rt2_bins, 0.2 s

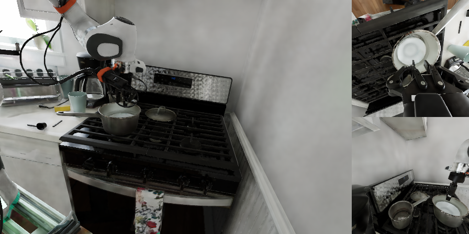R 476 -77 169, 18 22 -96, -2 98 22, 37. Camera -111 -579 462, 85 33 -41, 41 -90 12

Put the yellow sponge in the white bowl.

0 117 173 133 129 121 105 91
